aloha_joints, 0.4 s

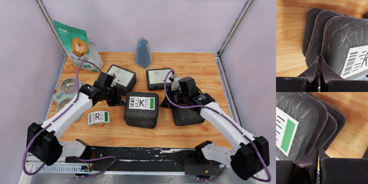R joints 27 67 51 -31 -21 21, 235 -107 159, 40 61 -68, 36 -79 -50, 0. L joints -29 75 60 -42 11 -43, 246 106 156, 38 -43 -82, 9 -87 49, 0. Camera -156 6 947, 51 2 -86, 2 -100 -1
[-0.502, 1.302, 1.052, -0.739, 0.199, -0.754, 0.00, 0.466, 1.167, 0.883, -0.539, -0.372, 0.374, 0.00]

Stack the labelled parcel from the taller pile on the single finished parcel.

[-0.508, 1.291, 1.034, -0.707, 0.174, -0.767, 0.00, 0.466, 1.175, 0.856, -0.528, -0.381, 0.368, 0.00]
